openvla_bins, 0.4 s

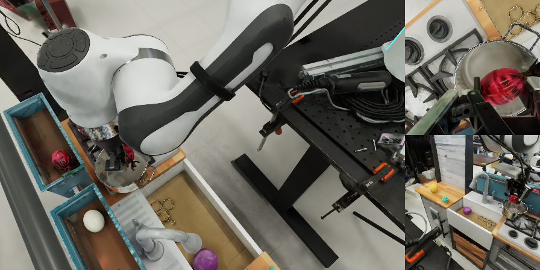R -184 47 636, -4 44 90, 8 89 -44, 49. Camera 815, 0 -51 -86

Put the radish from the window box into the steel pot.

128 128 128 127 128 128 26
